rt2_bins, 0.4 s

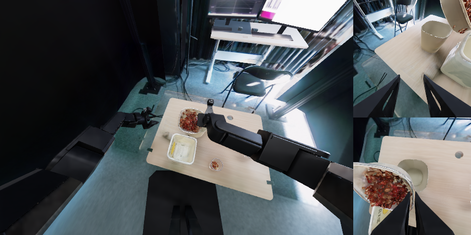R 510 -116 242, 48 4 -88, -11 -99 -10, 9. L 572 176 157, 35 -74 -57, -91 -42 -1, 51. Base. Camera 219 27 775, 51 1 -86, 0 -100 -2

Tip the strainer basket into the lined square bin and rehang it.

0 125 133 133 122 106 127 255 124 131 127 127 129 129 126 128 128 128
